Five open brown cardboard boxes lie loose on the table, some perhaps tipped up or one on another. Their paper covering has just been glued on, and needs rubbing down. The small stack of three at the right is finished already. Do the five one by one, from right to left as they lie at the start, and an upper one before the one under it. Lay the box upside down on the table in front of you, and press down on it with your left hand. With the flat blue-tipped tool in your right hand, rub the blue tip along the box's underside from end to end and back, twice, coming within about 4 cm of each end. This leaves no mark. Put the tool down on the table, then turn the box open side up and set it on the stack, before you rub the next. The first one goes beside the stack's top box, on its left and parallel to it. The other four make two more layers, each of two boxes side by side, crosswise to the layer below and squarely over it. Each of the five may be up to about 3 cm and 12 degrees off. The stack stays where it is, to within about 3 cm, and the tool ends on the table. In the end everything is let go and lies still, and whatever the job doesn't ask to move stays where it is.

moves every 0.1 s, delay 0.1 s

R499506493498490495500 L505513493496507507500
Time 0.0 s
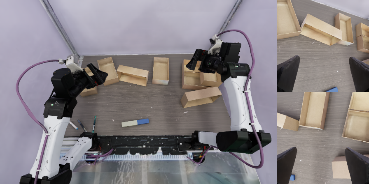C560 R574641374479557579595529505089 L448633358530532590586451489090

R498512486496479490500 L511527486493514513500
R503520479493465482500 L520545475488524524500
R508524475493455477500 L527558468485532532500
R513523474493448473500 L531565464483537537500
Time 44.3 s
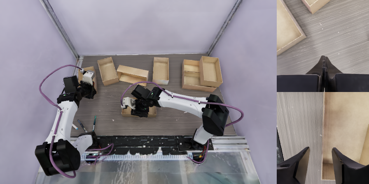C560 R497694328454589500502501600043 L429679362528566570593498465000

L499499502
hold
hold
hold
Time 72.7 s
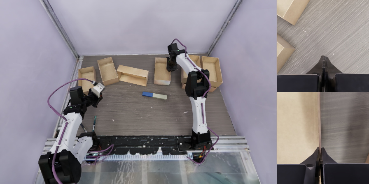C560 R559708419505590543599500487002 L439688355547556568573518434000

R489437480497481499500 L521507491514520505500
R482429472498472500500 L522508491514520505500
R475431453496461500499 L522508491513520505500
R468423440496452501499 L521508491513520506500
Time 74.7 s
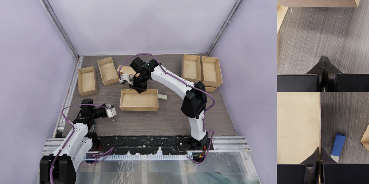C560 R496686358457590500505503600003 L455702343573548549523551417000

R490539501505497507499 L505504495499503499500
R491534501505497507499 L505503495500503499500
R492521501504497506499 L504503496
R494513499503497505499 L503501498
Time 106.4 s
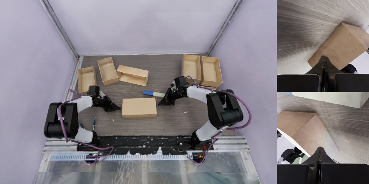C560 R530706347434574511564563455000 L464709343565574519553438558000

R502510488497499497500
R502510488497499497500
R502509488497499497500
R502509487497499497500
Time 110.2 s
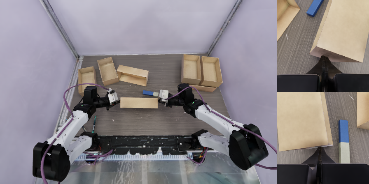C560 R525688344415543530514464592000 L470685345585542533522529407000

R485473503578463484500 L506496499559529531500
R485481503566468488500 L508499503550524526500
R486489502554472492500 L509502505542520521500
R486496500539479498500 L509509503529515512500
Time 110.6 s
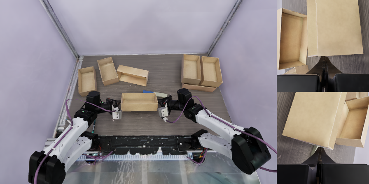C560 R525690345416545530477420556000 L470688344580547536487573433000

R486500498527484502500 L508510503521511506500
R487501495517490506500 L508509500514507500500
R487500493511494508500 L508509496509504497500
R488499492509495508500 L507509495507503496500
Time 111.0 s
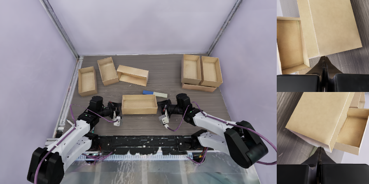C560 R525698343416546528466414539000 L470696342579550535475579444000

R489498493508495508500 L507507495507503496500
R489496495507495508500 L509501497507505495500
R489496495506494507500 L511497497507507495500
R494496495505492507500 L507496499506509495500
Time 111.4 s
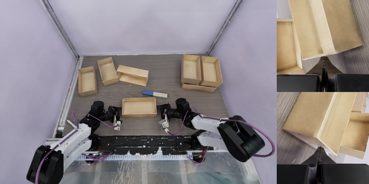C560 R525704340415545528466413536000 L469703339579550535474579445000

R499499493504490506500 L502499498505510495500
R506498494498494507500 L497496496500509493500
R512495497492499507500 L491494495496505492500
R512488507490512509500 L489492494489499490500
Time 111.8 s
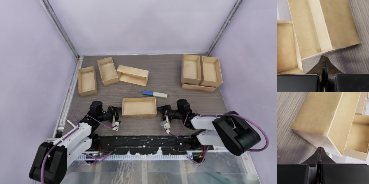C560 R526706339413543525467413536000 L468705339581548533474580446000

R510484512489522510500 L491489495485495489500
R506481511483535515500 L484481500479488485500
R507478512478547520500 L476475505473480482500
R507473512476554524514 L466471514470470481500
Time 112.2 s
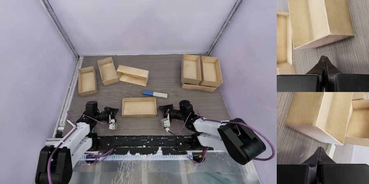C560 R529704339416540536481416550000 L462704339582547534486573433000

R510471515475559526509 L463472516469466480500
R513479513473560527521 L463472521472461481500
R514486511472560526511 L462471526475457483500
R513484511474560526513 L466473524474456484500
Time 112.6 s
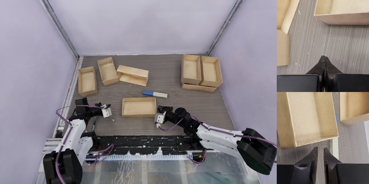C560 R526697337430535562523429567017 L450697345574545550523553418000

R512483509476560526500 L465475522472454485500
R513484507476560526506 L465475522473454485500
R513485504477559525500 L465475522475455485500
R512487502477557525507 L465475522476456486500
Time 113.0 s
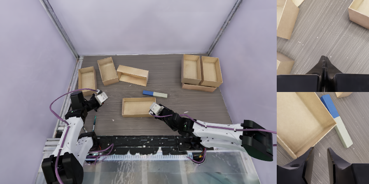C560 R526695337457543580566455560027 L442690352557551564559529425000

R510486500477554525500 L465475521477456486500
R508489500478551524507 L468475520480460488500
R506491500479548522500 L471476519483465490500
R504497504484539517506 L478481515488475493500
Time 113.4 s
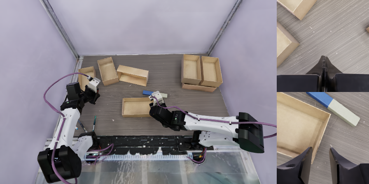C560 R524691337484556581595485529034 L434684359538561570585507447000

R504501507489531513500 L484484513493483496500
R506505509494520507506 L489488508497489498500
R505504509498512504500 L491489506499492500500
R502499508500507503500 L493488506501494500500
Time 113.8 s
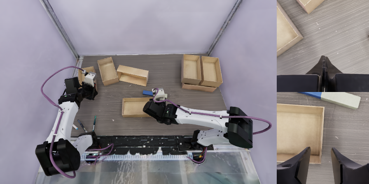C560 R524693338499565576600497504041 L431682361531566568592498460000

R499495507501504503500 L493487507502496501500
R498494506501503502500 L494487508503497501500
R498493506501503502500 L494487508503497501500
R499493506502503502500 L495488508503497501500
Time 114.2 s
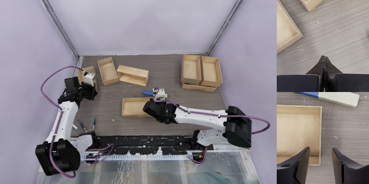C560 R525694338501566575600497501042 L430681361529567568593498462000

R498493506502503502500 L496493505
R498493505502502502500 L497498502
R499493505
R500496503
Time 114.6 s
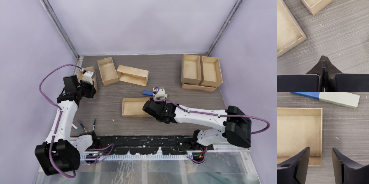C560 R524693339501565576600499500042 L429679362527566570593499464000

R501498502
R501498501
R501499501
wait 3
R497504503501499501500
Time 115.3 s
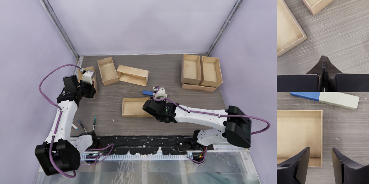C560 R524693340501565576600499499042 L429679362527566570594499465000

R493510506501498502500
R491523510501498503500
R492537513501497503500
R499547510499497500500
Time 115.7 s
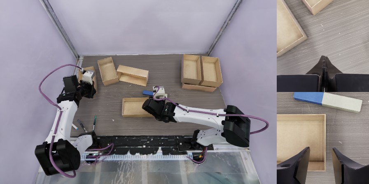C560 R522694342500563577600502498042 L429679363527566570594499465000

R501547508498497499500
R499532504498497500492
R498520502499498501492
R498510498499498502492
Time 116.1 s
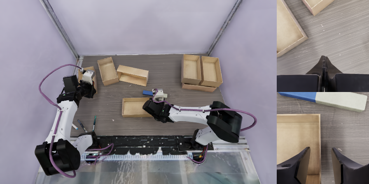C560 R525706345504564577600498497038 L429679363527565571594499465000

R500507496
R503509494497498499475
R505510493496498498476
R508500491495498496475
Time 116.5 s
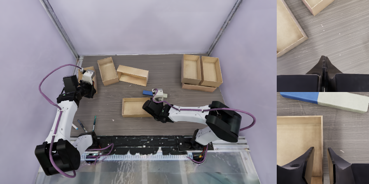C560 R524706346503563578600499497017 L429679363527565571594499465000

R511491489494498494492
R512469490494496494500
R513452491493494494500
R517442501494493497500
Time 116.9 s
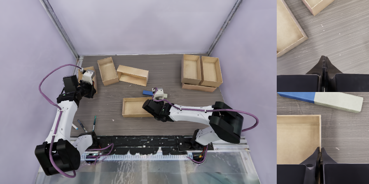C560 R526701345505565576600495498003 L429679363527565571594499465000

R521439511495492501500
R535448524497493502499
R545457531498492502499
R552462536498492502499
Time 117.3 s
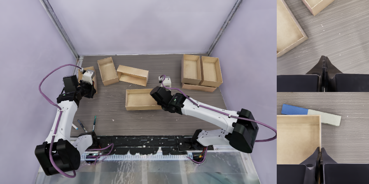C560 R535682351505565576600496497003 L429679363527565571594499465000

R553463538498491502499
R551462540498490502499
R549463541498490503499
R548465543499490503499
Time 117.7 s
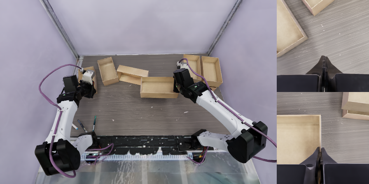C560 R559671364510566574599496491003 L429679363527565571594499465000

R547469546500490504499
R549476549501490504499
R551479550502491504499
R553482554504491503499
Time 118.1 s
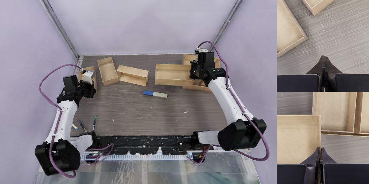C560 R582662378513567573599497486003 L429679363527565571594499465000

R554485557506492503499
R555493556505492503499
R556499554504493503499
R558500554504495503499
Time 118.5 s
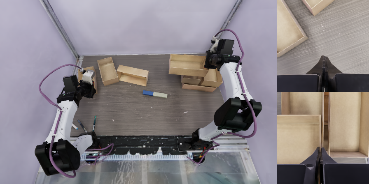C560 R606660393516568572598497481003 L429679363527565571594499465000

R559500554504496503499
R557501553505496503499
R555504551505496503499
R542510542505495503499
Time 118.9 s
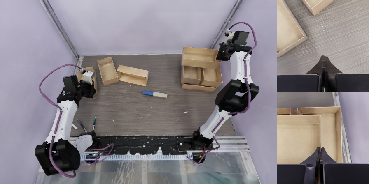C560 R631663408520568571597497476003 L429679363527565571594499465000

R530514535504495503499
R510515521503494504499
R498511514504493504499
R489502509505492503499
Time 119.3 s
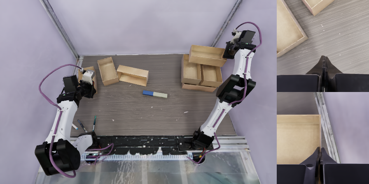C560 R645670416522568570596497472003 L429679363527565571594499465000

R488496509506492503499
R489492509506493502499
R490487511507493501499
R490487511507493501499
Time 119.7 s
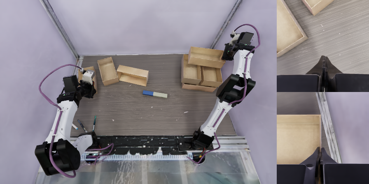C560 R644673416521570568596498473003 L429679363527565571593499465000

R490487511507493501499
R491488510507494501499
R492489508506495501499
R494491505504496501499
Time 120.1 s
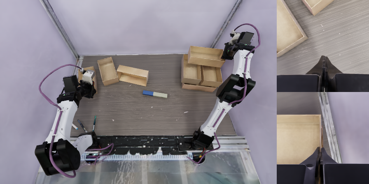C560 R643672417518568571597499476003 L429679363527565571593499465000

R495493502502498501499
R497494500
R498494499
R499495499
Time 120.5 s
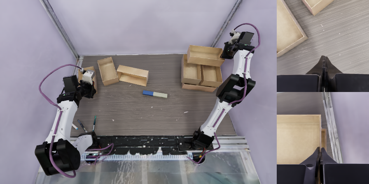C560 R642671419515566573598501479003 L429679363527565571593499465000

R499495499
R499495499
R500495499
R500496499
R500498499
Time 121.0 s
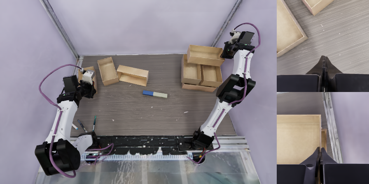C560 R642670419515566574598501479003 L429679363527565571593499465000

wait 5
R504500502502501498499
R507499505504502496499
R507506506504503496499
R507514507504503495499
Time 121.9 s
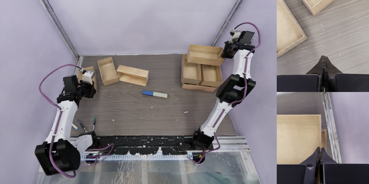C560 R642669419516565574598500479003 L429679363527565571593499465000

R505521506502502497499
R503524505
R502518503500500500499
R500513502500500501499
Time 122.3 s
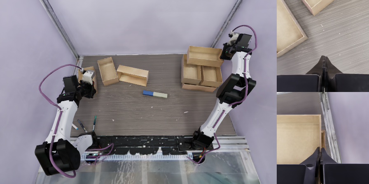C560 R643673419519564575597498477003 L429679363527565571593499465000

R499508499499499501525
R498508497498499502525
R496495491497499502521
R493484484495498503500
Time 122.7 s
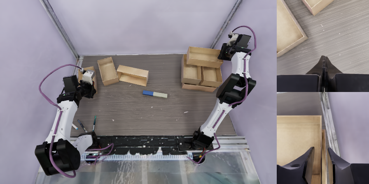C560 R643674419519564575597498477025 L429679363527565571593499465000

R489465480496496502500
R485450479498494501500
R468458481498488501500
R453473483498483501500
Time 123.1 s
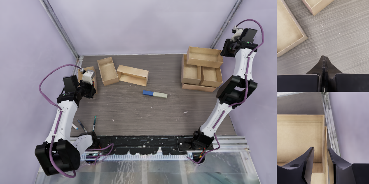C560 R640660416517563576598498479027 L429679363527565571593499465000

R431495489497476500500
R415509495498471500500
R407521495496469500507
R407522496497469500507
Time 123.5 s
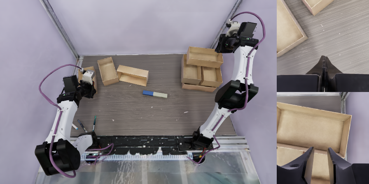C560 R619650412502561579600497499027 L429679363527565571593499465000

R410522494496470500512
R411523491495470500508
R411523491496470500512
R411526490495470500507
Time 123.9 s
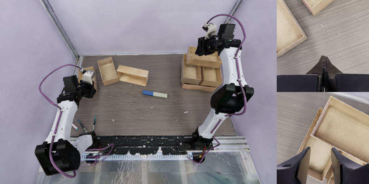C560 R589650410479562576596497529040 L429679363527565571593499465000

R411530491495470500511
R412533494496471499507
R412536494496471499511
R412538495497471499507
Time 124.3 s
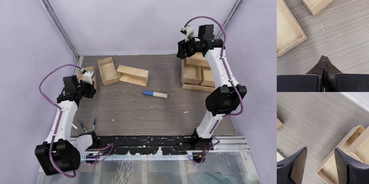C560 R560651407458562567583496555053 L429679363527565571593499465000

R412545494495470499511
R413553493492470498507
R415555494491472498511
R417552494492474497507
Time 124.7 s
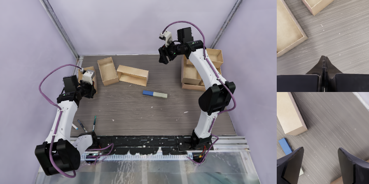C560 R532656404441562552564496577065 L429679363527565571593499465000

R419551492492474497511
R420551492493474497507
R433556494493478497511
R446561495492482497507
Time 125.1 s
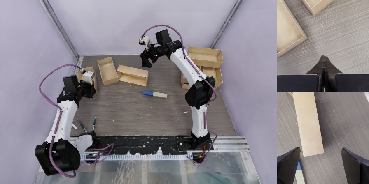C560 R505661404430562537543495590077 L429679363527565571593499465000

R469560495491488496511
R485553498492493496507
R496543499492496497505
R499536499493496497500
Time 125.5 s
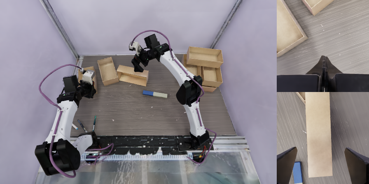C560 R494669403428563528534496594088 L429679363527565571593499465000

R499536499493497497500
R499536499493497497500
R499536499493497497500
R499536499493497497500
R499534499494497497500
R500526499495498498500
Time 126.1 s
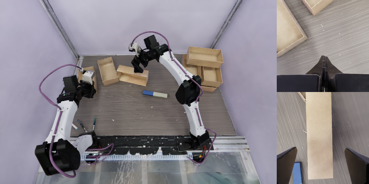C560 R494673403428565525532498595088 L429679363527565571593499465000

R502514498497499499500
R502504498
R502501499
R501497500
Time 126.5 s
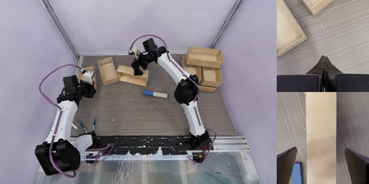C560 R494679402429567522530502595088 L429679363527565571593499465000

R501497500
R501496500
R500495501
R500493501
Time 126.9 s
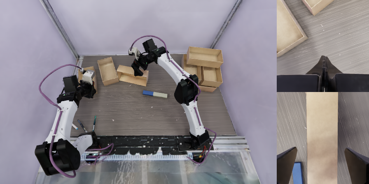C560 R494680402429567521530503595088 L429679363527565571593499465000

R500492501
R500492501
R499493501
R497492505504499502500 L504502498499503498500
R496491509506499503500 L508503496499505496500
R494501510507499503500 L512507492497508494500
R492511510507500503500 L514511489496510493500
